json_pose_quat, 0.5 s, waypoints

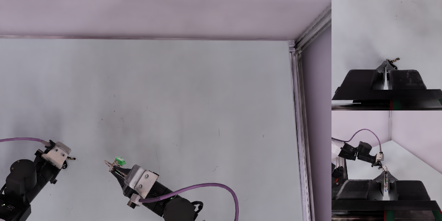R 335 -29 263, 51 85 -9, 85 -52 -6, 7. L 383 177 32, 70 -31 -64, -54 -82 -19, 1. Camera 322 -140 1016, 20 0 -98, 2 -100 0
{"right": {"position": [0.335, -0.029, 0.263], "rotation": [0.348, -0.653, -0.346, -0.576], "gripper": 0.007}, "left": {"position": [0.383, 0.177, 0.032], "rotation": [0.034, 0.856, -0.299, 0.421], "gripper": 0.001}}

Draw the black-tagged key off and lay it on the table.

{"right": {"position": [0.334, -0.027, 0.297], "rotation": [0.346, -0.625, -0.346, -0.609], "gripper": 0.003}, "left": {"position": [0.390, 0.179, 0.034], "rotation": [0.036, 0.848, -0.302, 0.433], "gripper": 0.000}}
